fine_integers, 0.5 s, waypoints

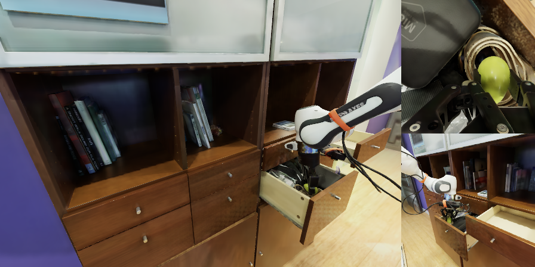R 442 27 -172, -20 -3 -98, -79 59 15, 37. Camera 55 626 309, 89 -29 -34, -33 -94 -6
44170,2740,-17180,13297,-26303,-986,3713

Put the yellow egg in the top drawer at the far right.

45259,1947,-10182,13259,-26225,-938,46
